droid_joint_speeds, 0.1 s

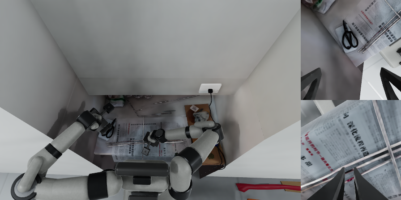R joints -66 37 -102 -119 -32 21 -60, 254 -25 46, -1 -3 -100, 42 91 -3, 13. L joints -103 93 -81 -138 74 71 -13, 277 253 344, 31 0 -95, -63 -75 -21, 89. Camera -90 -43 1241, 50 3 -87, 3 -100 -2

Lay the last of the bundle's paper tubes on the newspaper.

[0.18, 0.44, 0.24, -0.05, 0.42, 0.57, 0.17, 0.86, 0.00, 0.00, 0.00, 0.00, 0.00, 0.00, 0.00, 0.01]
